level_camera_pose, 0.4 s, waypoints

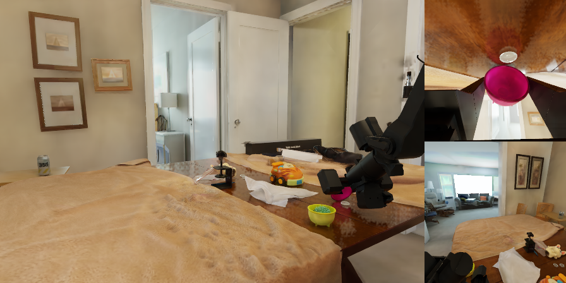R 355 228 747, -14 63 77, -99 -2 -17, 56. Camera 260, 0 11 99, 100 2 0
R589557437486563577401498483056

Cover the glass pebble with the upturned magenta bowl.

R589560434486567573401498483052
